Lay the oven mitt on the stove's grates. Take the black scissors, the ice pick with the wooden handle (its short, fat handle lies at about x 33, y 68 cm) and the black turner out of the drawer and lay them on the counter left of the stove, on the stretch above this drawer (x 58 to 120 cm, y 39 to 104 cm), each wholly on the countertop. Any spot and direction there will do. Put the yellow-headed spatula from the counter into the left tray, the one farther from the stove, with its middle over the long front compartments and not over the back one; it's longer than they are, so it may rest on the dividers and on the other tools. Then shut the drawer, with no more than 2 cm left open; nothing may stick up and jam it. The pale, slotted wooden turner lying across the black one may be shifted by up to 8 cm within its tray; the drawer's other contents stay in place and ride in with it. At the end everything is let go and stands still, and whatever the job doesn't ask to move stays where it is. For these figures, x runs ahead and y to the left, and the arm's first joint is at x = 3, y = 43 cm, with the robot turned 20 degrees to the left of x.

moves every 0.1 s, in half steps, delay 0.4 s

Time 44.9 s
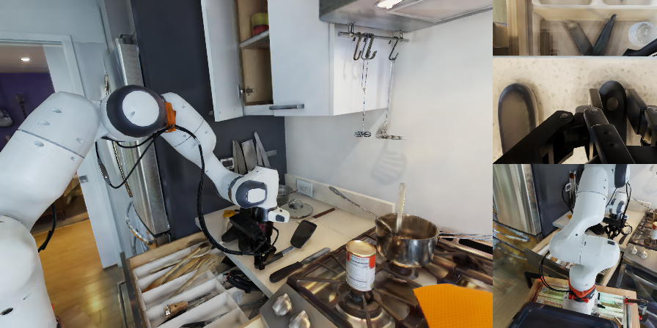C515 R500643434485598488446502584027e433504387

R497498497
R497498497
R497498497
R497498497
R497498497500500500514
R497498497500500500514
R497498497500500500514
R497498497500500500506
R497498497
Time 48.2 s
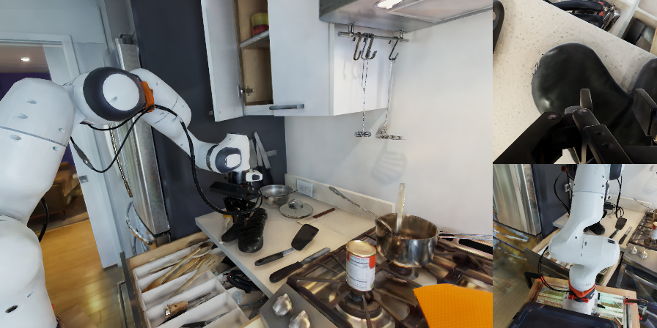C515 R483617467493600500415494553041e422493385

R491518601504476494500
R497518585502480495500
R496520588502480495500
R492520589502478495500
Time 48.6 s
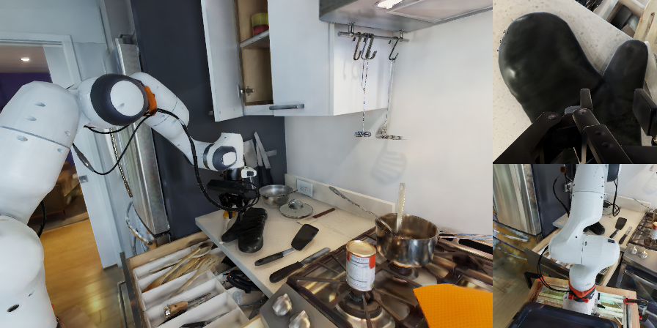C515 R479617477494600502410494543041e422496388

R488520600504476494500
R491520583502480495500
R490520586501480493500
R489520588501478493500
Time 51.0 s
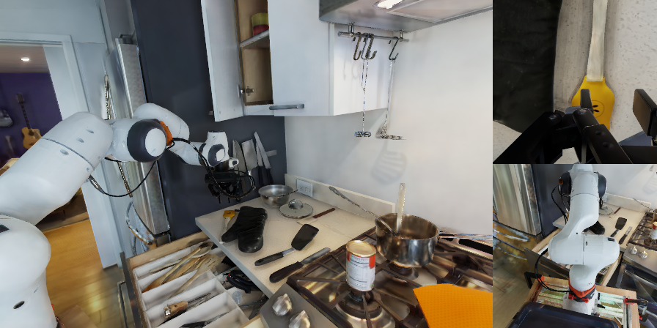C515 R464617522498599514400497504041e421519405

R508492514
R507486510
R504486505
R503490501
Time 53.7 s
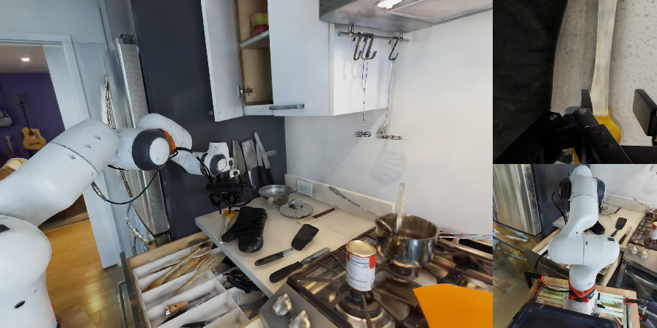C515 R463631518498600507400497504041e422526408

R506534513
R507532515
R506530517
R506530519
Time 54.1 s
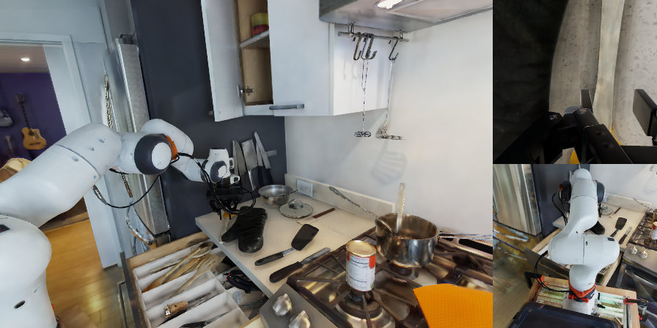C515 R463637517498600507400497504041e422528408

R506530519
R509528520
R510522522
R510516522
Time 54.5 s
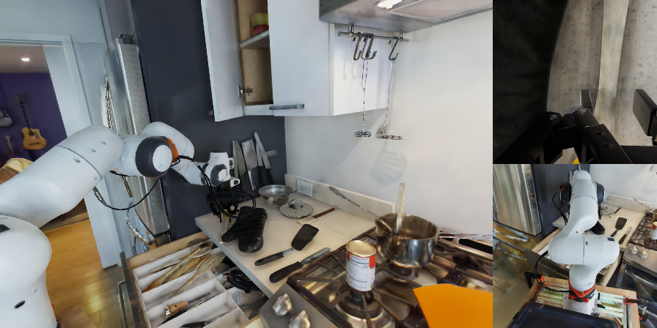C515 R463641517497600507400497504041e422530409

R510510522
R510508522
R510508522
R509510520
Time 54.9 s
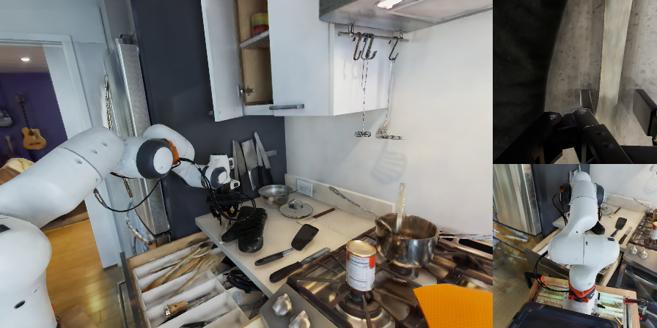C515 R463643517497600507400497503041e422531409

R508508518
R506506517
R500500500500500500500
R500500500
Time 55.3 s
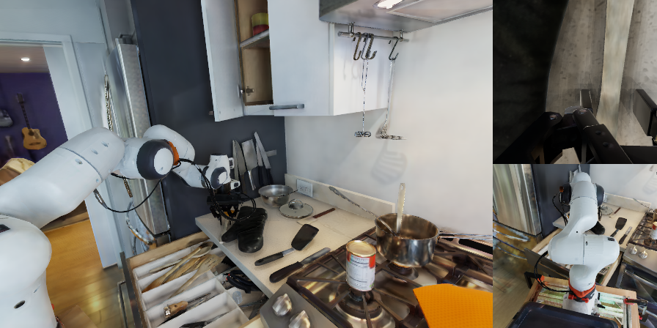C515 R463644517498600507400497503041e422532409

hold
hold
R499500498500500500460
R499500498500500500460
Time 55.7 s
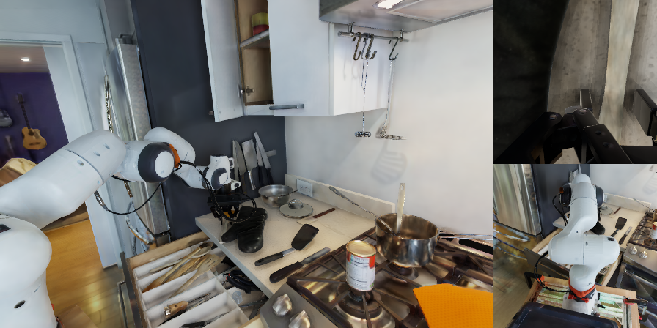C515 R463645518498600508400498504041e422534410

R498498496500500500464
R500500496498500501474
R501502493498500501482
R501502493498500501482
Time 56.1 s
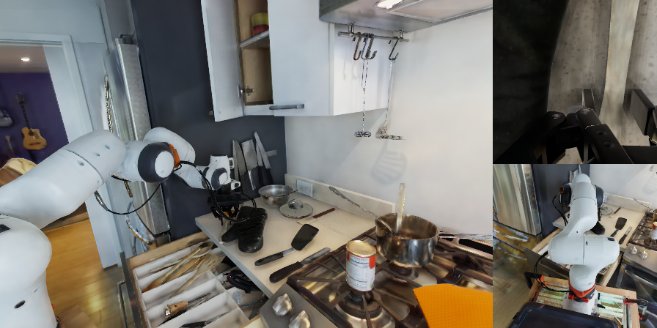C515 R463644518498600508400498503032e422534410

R501502493498500501482
R501502493
R501502493
R501502493
R501502493
R495486494
R489470494
R477424484
R468378473
R468382473
R469404475
R472440477
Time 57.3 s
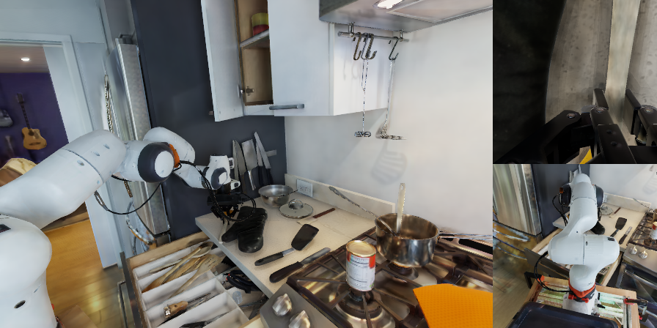C515 R463644519498600508400498503019e422533410

R475470483
R479484488
R481486493
R484482498
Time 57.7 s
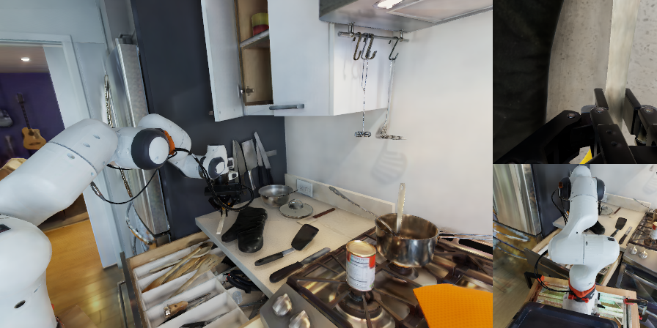C515 R462632517499600508400499504019e421524407

R490480502
R495486504
R502494504
R503502503
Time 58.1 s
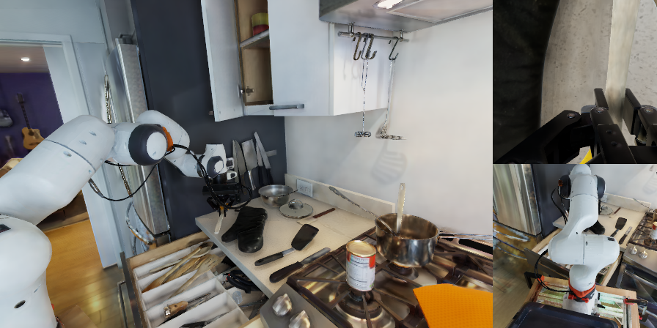C515 R460631515498600506400498504019e420521406

R503506503
R503506503
R503504503
R504502505
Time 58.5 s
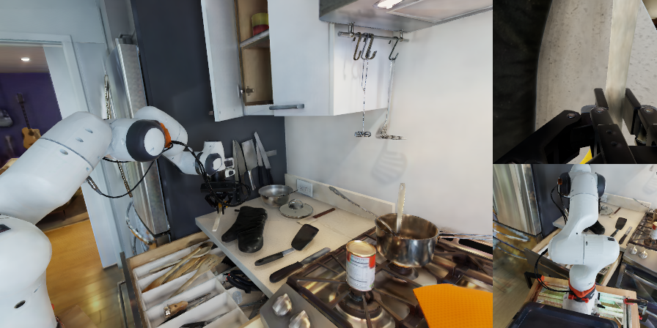C515 R459628515498600507400498503019e420519406

R504502505
R503502503
R502502504
R502502504
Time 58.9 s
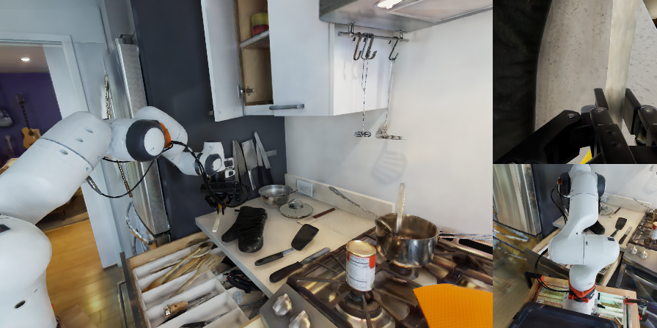C515 R459628515498600507400498503019e420518405

R502502504
R502502504
R486502478504512498490
R470502454505524498490
R461500434503530497490
R448492409503534497490
R444482396502538495490
R449478396502534495490
R449476387502536495490
R449476383502540495490
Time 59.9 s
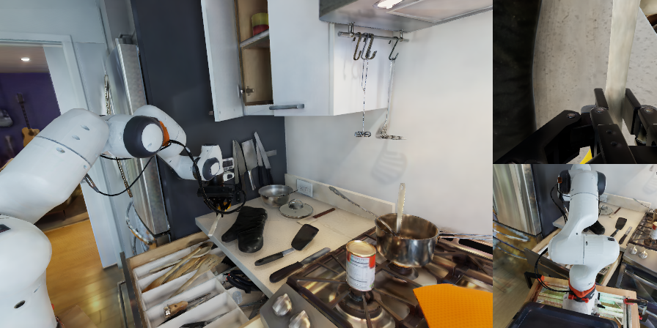C515 R457631513500599511401498514019e419515404

R456478388502538495490
R453480385502538495490
R453480385502540495490
R458480394502536495490
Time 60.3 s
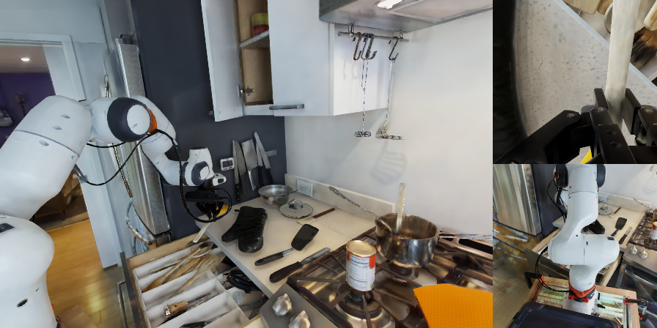C515 R449631503503599513405499531019e414504399

R456478393504538494490
R455476391504540494490
R459478400505538496490
R456478397505540496490
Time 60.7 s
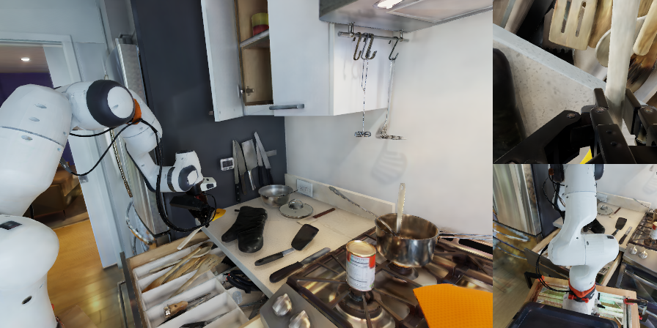C515 R443631491508599514412500548019e407495394

R455478395506540495490
R461478404506538495490
R457488401507542497490
R457498401507548497490
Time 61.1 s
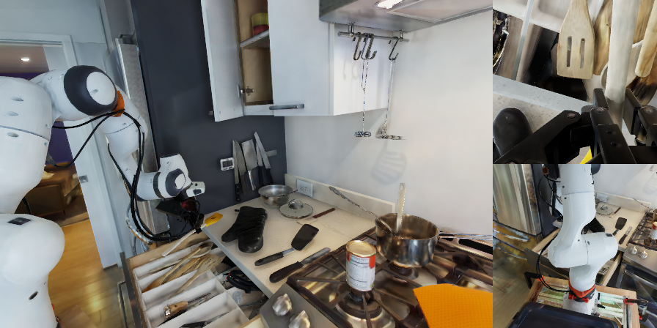C515 R436631480513598514422501563019e400489390

R470498424506536499490
R475520435504526500490
R482540445504520500490
R491552451504516498490
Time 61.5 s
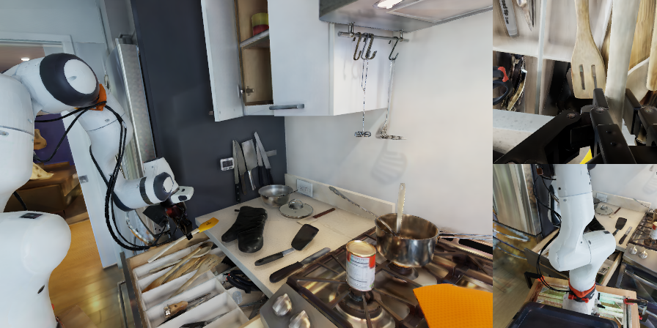C515 R430631468519597514436501577019e394485385

R500572465502512499490
R506586480501506497490
R514596492
R514578498
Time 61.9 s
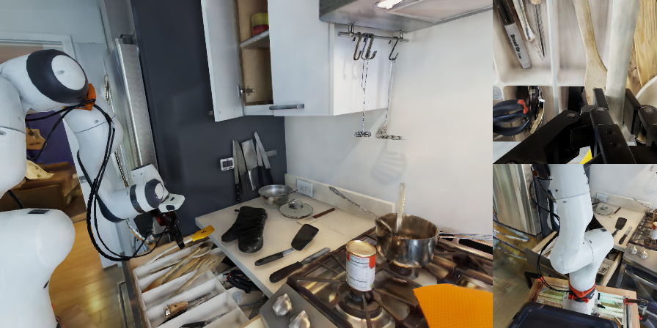C515 R425635460521597514447499585019e389484385

R519580507
R522582514
R523582518
R524566515
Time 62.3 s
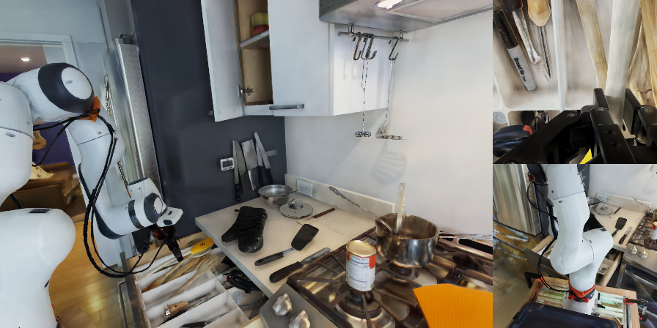C515 R423646455521597514448499586019e387490392

R524560515
R524554515
R524548515
R524544515
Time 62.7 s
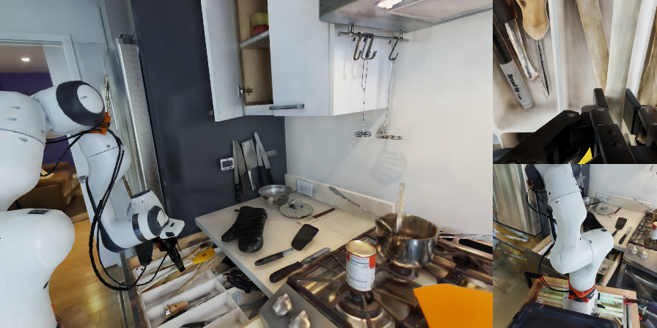C515 R424657455521597514448499585019e386499400

R524536513
R521526512
R521520512
R518516511
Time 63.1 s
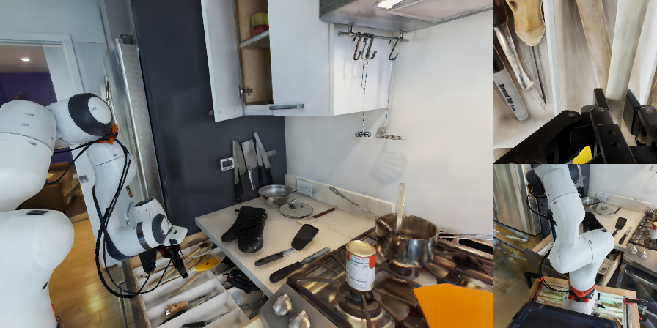C515 R425665456521597513448500585019e387505405

R518518511
R518518510
R519518509
R519512507
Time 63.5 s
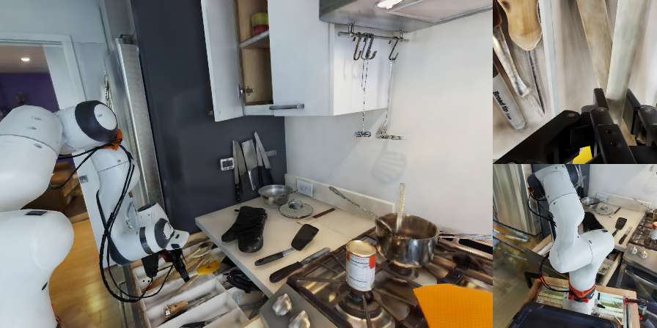C515 R426669457521597513448500585018e387510408

R519508507
R516508506
R515508504
R515506504
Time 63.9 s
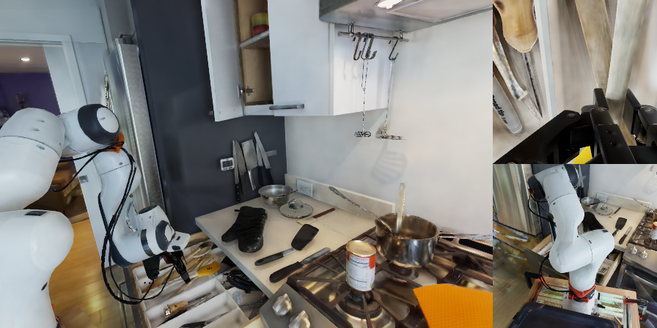C515 R426671457521597514448499585018e388512409

R515506504
R514506502
R512504501
R506502499
hold
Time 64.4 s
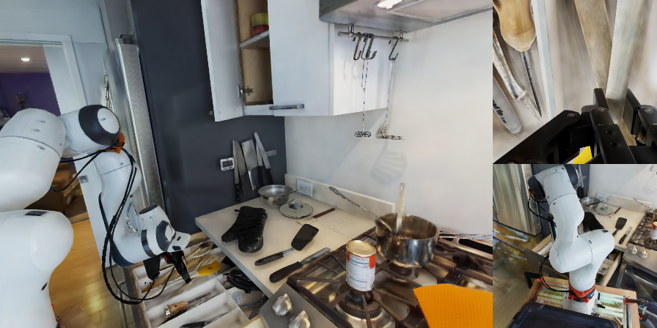C515 R427671458522597514449499586018e388512409

hold
hold
hold
hold
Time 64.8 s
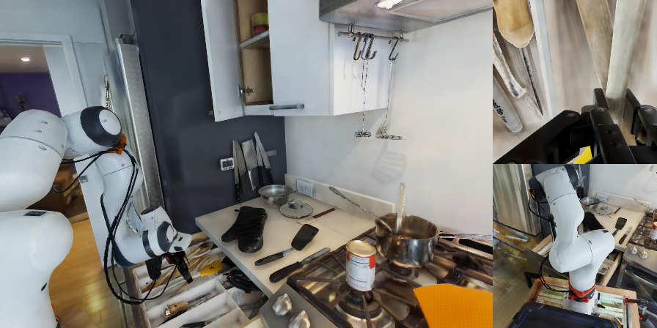C515 R428672458522597514450499587018e388513410

hold
hold
R499494498498500501530
R499488498498500501530
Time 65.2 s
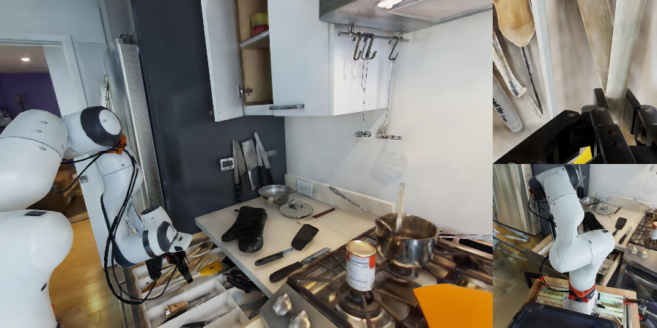C515 R428672458522597514450499587018e388513410

R500448500493502510529
R502404504490502518520
R507358510486494526510
R516322515482484532500
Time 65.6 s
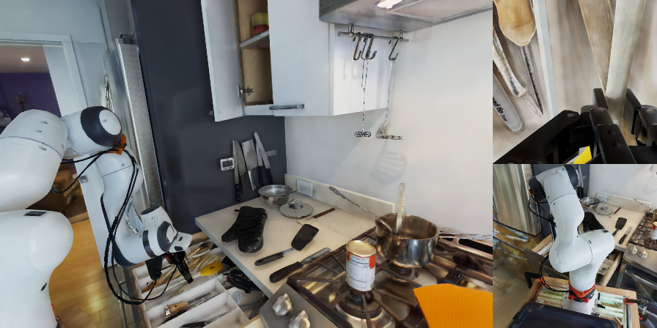C515 R428672458522597514450499586024e390512409

R519348509487484524500
R525346506486480522500
R518354501480478524500
R513364518477472526500
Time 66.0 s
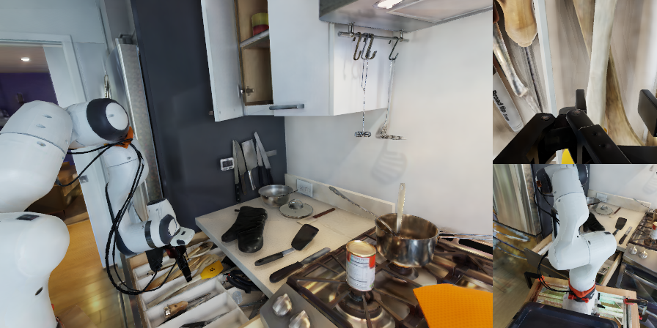C515 R427665459513599507449500586049e399505404

R526364539478470523500
R542384558483464506500
R551408569487460491500
R553438575490460483500
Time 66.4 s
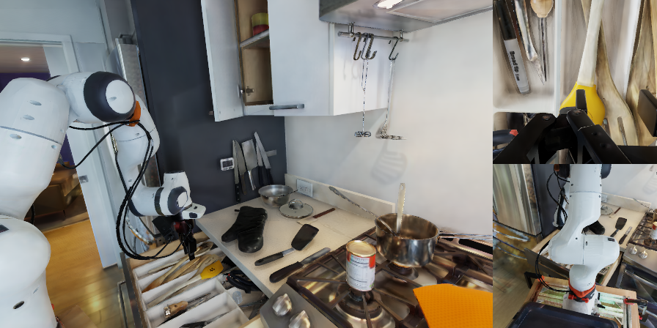C515 R431644461498600499441500581048e413492389

R553460575490462478500
R550478572492466477500
R556490576492468477500
R562494579491468475500
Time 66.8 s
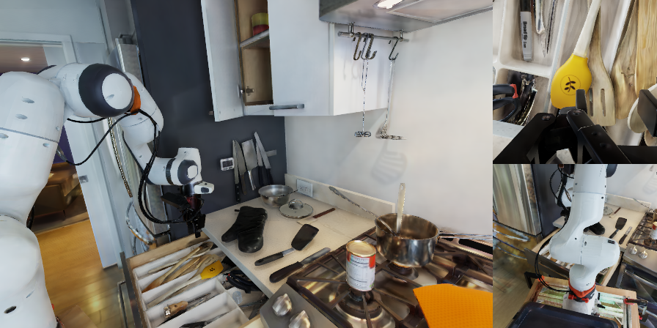C515 R438626470495599491427503569048e415489384

R563494577492470477500
R559496572494470468500
R554496566494472459500
R548498562496472451500
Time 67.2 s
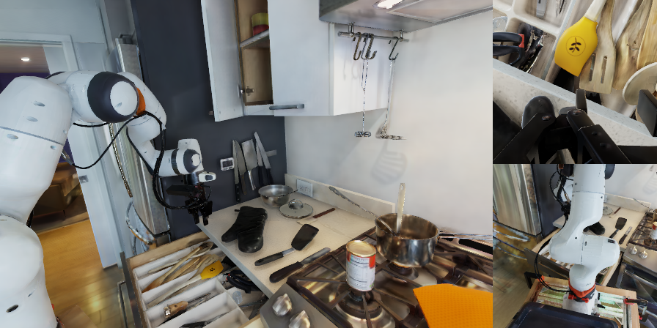C515 R444621480505599489417511554048e415492388

R542496560496474447500
R541494561498476446500
R543494562499476445500
R544494563501476445500
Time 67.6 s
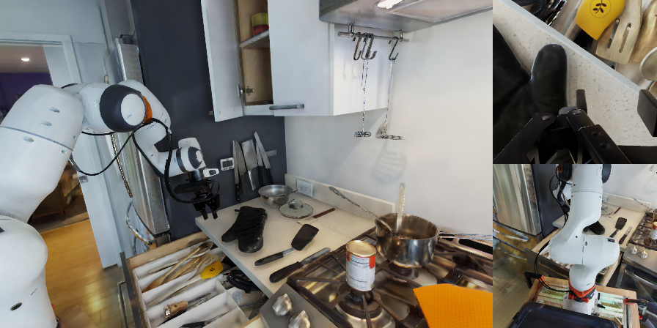C515 R452621489520597489411523540048e415498394

R545494565503476444500
R540496565505476447500
R534496561505478454500
R528496557506480460500
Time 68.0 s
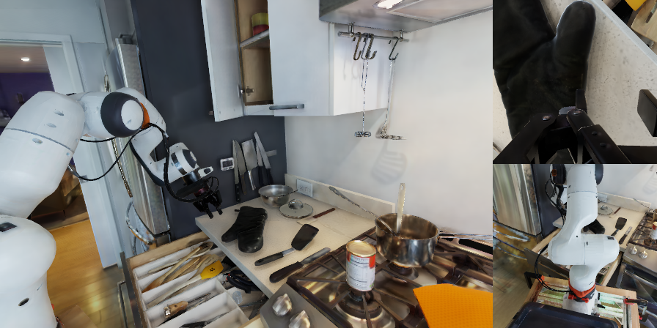C515 R458621496544590491414544526048e410502400

R519492546507486473500
R514490542509488476500
R514488540508488479500
R513488538510488478500
